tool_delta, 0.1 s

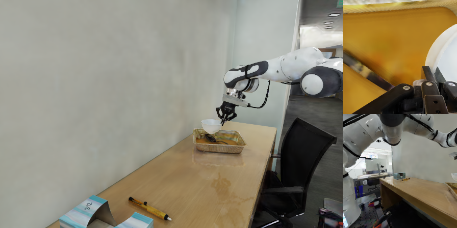R 305 330 1161, -27 96 5, -94 -27 19, 5. Camera 499, 0 23 97, 100 -1 0

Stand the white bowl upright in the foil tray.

R497499510499499502495
